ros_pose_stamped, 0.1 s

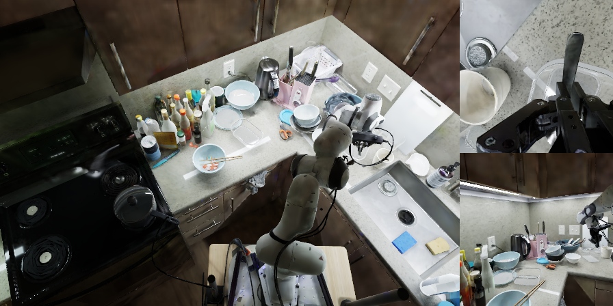R 591 -464 144, -18 -15 -97, 29 94 -20, 11. Camera -256 219 1456, 53 0 -85, 1 -100 0
pose: {position: {x: 0.5908, y: -0.4639, z: 0.1444}, orientation: {x: -0.154, y: -0.981, z: 0.090, w: 0.080}}
gripper: {position: 0.0110}

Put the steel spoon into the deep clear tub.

pose: {position: {x: 0.6017, y: -0.4743, z: 0.1108}, orientation: {x: -0.170, y: -0.978, z: 0.088, w: 0.088}}
gripper: {position: 0.0000}
